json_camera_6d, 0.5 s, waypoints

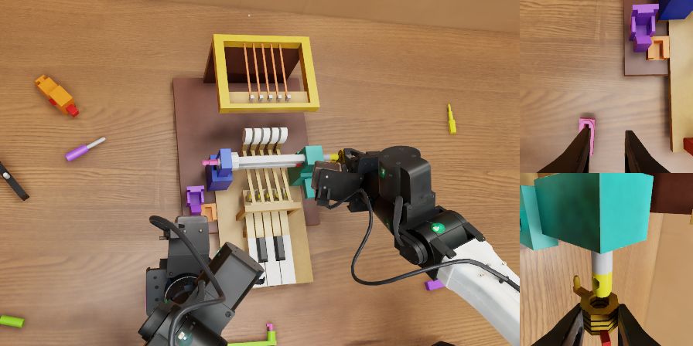R 158 -23 814, -28 -48 83, 8 -88 -47, 25. L -123 141 698, -28 -20 94, 96 -1 28, 23. Camera 860, 23 -28 -93
{"right": {"position": [0.158, -0.023, 0.814], "rotation": [-0.958, 0.068, -0.280, 0.076, -0.877, -0.475], "gripper": 0.025}, "left": {"position": [-0.123, 0.141, 0.698], "rotation": [0.047, -0.980, -0.192, 0.959, -0.010, 0.283], "gripper": 0.023}}

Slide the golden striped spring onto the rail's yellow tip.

{"right": {"position": [0.162, -0.024, 0.812], "rotation": [-0.965, 0.031, -0.261, 0.102, -0.871, -0.481], "gripper": 0.000}, "left": {"position": [-0.173, 0.197, 0.750], "rotation": [0.054, -0.995, -0.079, 0.970, 0.034, 0.241], "gripper": 0.023}}
